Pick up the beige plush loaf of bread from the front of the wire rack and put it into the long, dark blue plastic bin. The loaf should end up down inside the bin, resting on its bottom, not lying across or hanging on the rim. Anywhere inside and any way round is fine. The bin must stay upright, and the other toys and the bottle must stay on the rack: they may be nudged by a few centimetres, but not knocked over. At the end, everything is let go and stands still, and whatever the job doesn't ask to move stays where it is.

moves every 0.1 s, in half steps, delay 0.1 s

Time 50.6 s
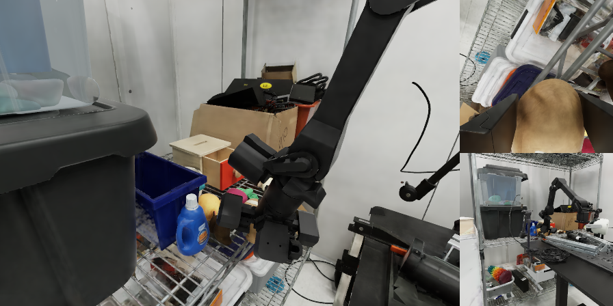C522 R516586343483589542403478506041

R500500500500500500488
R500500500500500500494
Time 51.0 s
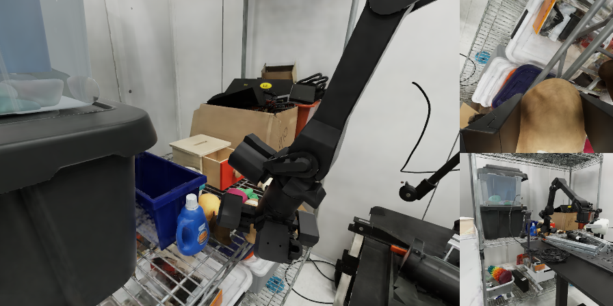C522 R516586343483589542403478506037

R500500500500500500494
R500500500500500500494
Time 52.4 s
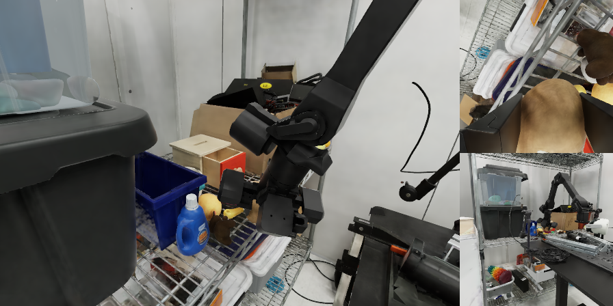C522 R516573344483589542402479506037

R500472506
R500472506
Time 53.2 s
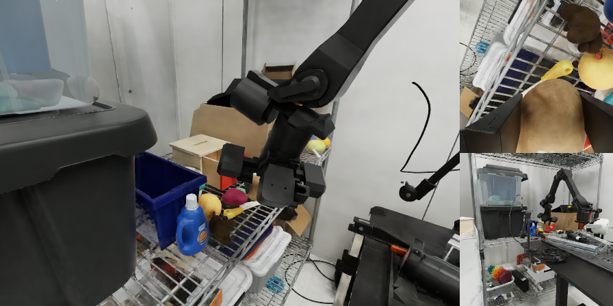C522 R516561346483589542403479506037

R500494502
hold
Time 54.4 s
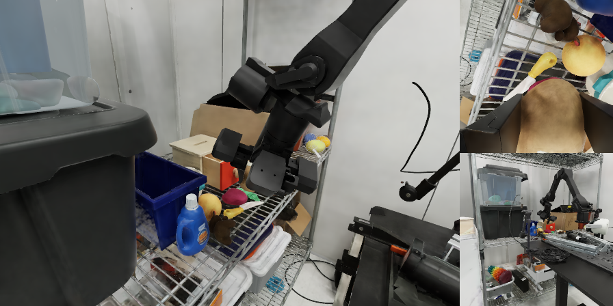C522 R512557348477588541407467518037

R460476510487528536500
R458470510485532537500
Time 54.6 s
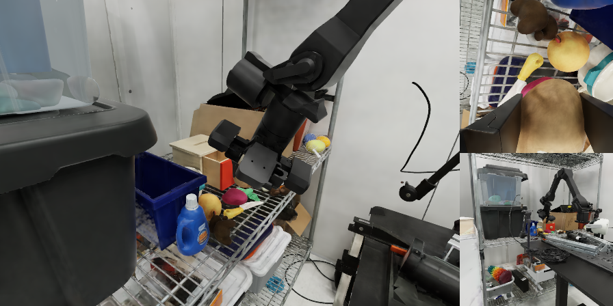C522 R508555349471587541414458528037

R456466510480532539500
R452462510478534541500
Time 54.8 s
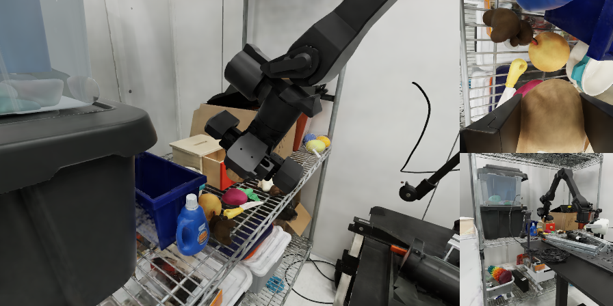C522 R504552350465585540424449540037

R451460512476534543500
R454458510474532543500
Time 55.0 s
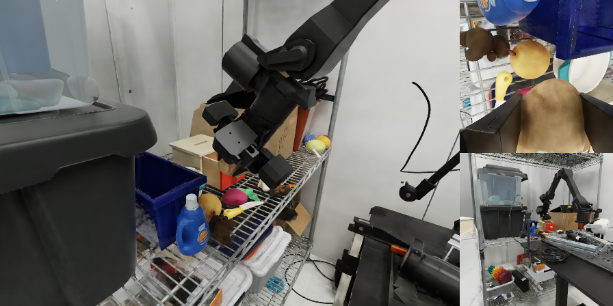C522 R499549351458582538437443553037

R456456508472532543500
R456454508470530543500
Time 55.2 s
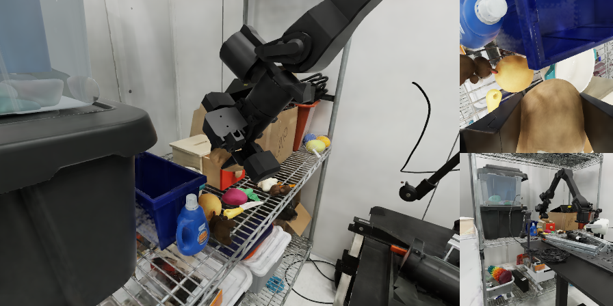C522 R495545352451579536453440565037

R458452508468528541500
R460450506468526541500
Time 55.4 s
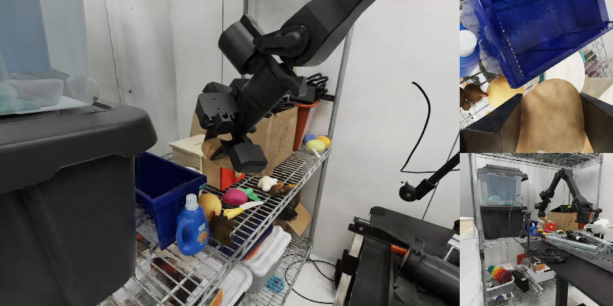C522 R490540353443575535469442575037

R462452507466526539500
R464454505467522535500
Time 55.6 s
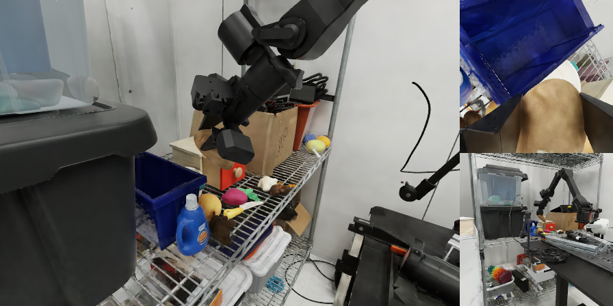C522 R486536354437570532484448584037

R468454505469518533500
R472458503471516529500
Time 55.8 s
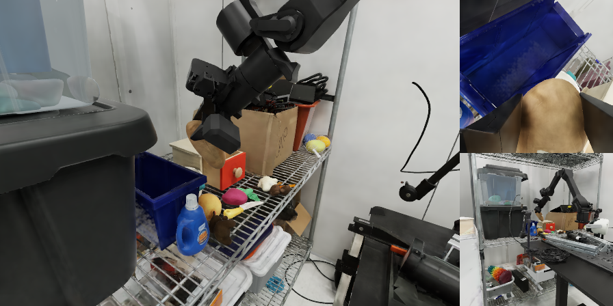C522 R483531354431566530497456590037

R476460503473516527500
R480464501475512523500
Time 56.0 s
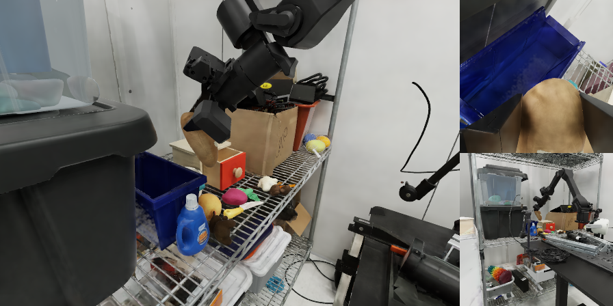C522 R480527355427562528507465594037

R482470499479508519500
R486472499483506515500
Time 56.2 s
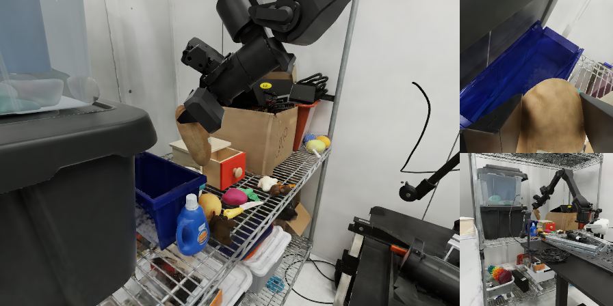C522 R478524355424559527513474596037

R490482500488506512500
R494488500492504506500
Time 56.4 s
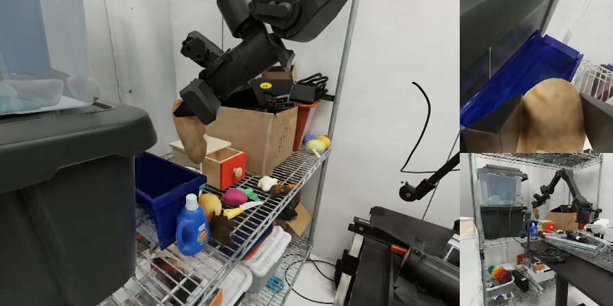C522 R477522355422557525517480596037

R496494500
hold
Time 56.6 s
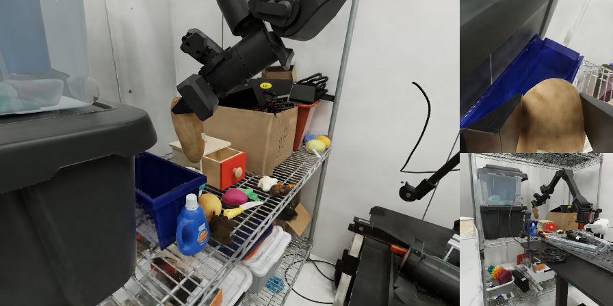C522 R476521355421556525518482597037

hold
hold
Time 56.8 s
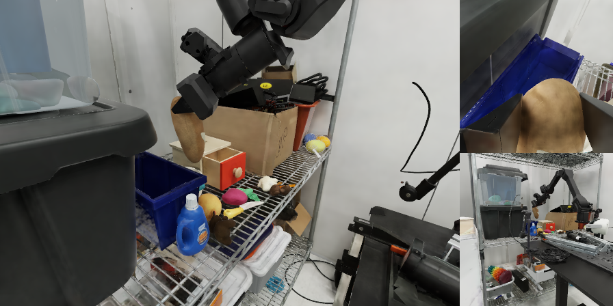C522 R476521355421556525519483597037

hold
R492506492498498508500
R487510485495496516500
R485518483493494520500
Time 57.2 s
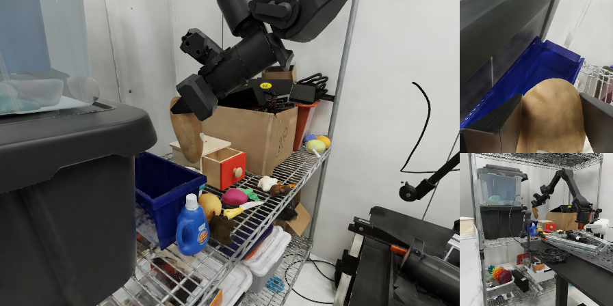C522 R475521355419553524518483597037

R485520483493494520500
R486524489495496518500
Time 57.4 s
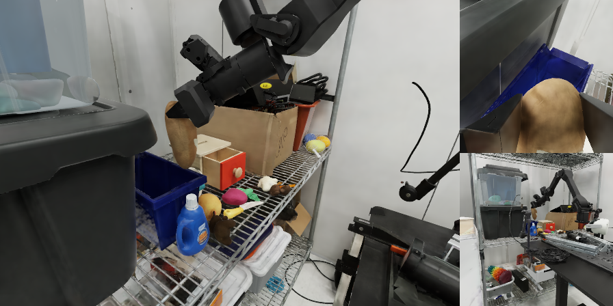C522 R473523353415548521517487598037

R490528494497498514500
R492528498500500510500
